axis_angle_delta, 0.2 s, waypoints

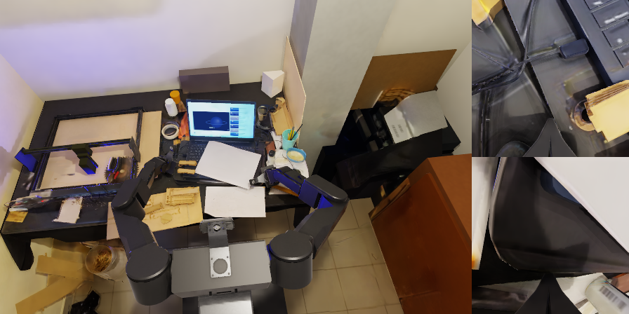R 512 -232 20, 45 9 -89, 87 20 46, 0. L 635 246 24, 48 -27 -84, -56 -83 -6, 0. Camera -161 -49 1335, 52 -3 -85, -9 -100 -3

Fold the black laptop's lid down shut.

right position: -1.0 3.2 0.2; rotation: 0.73 0.20 0.65 4.6
left position: -0.4 -3.0 0.2; rotation: -0.53 0.08 -0.85 4.0
